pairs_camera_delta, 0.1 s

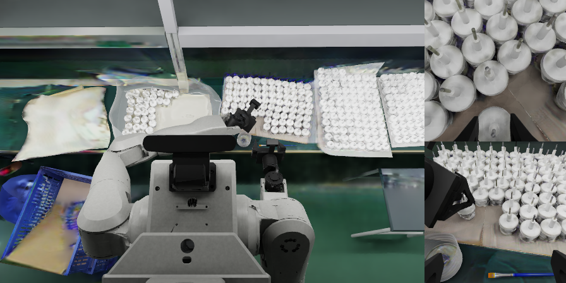R 232 5 1198, 1 -72 70, 100 0 -1, 89. L 176 -111 1313, 43 -20 88, 75 62 -23, 26. Camera 1257, -1 -34 -94

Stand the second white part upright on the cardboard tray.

R: position x=+0 y=+0 z=+0 | L: position x=-7 y=+0 z=-21 grip=+1
